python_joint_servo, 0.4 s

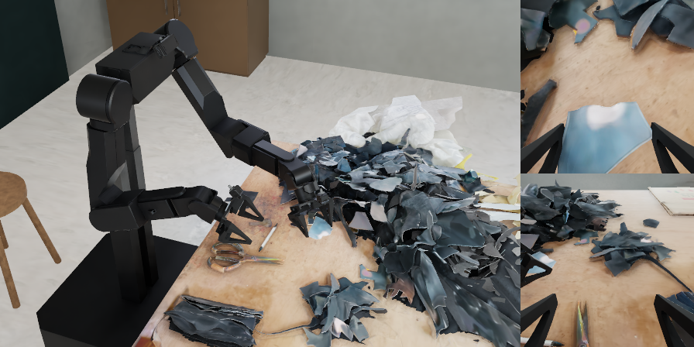R joints 2 5 -1 -113 -6 0 43, 440 -226 162, 93 2 -38, 1 -100 -1, 99. L joints 37 5 -27 56 11 -12 -54, 582 -52 68, 50 -37 -78, -63 -78 -3, 84. Camera 898 -1474 1257, -27 78 -56, 94 33 0
right.servo_j([0.034, 0.083, -0.022, -1.969, -0.105, 0.004, 0.748])
right.gripper.move(0.099)
left.servo_j([0.650, 0.096, -0.480, 0.986, 0.190, -0.215, -0.935])
left.gripper.move(0.084)

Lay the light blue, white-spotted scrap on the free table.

left.servo_j([0.647, 0.081, -0.535, 0.922, 0.222, -0.186, -0.862])
left.gripper.move(0.079)
